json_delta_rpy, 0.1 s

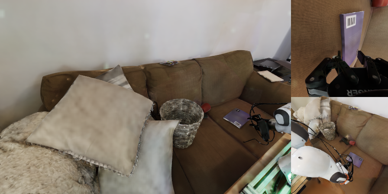R 339 -523 49, 77 -22 -60, 62 4 79, 52. Camera 79 707 864, 69 -45 -57, -52 -85 5

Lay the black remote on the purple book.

{}
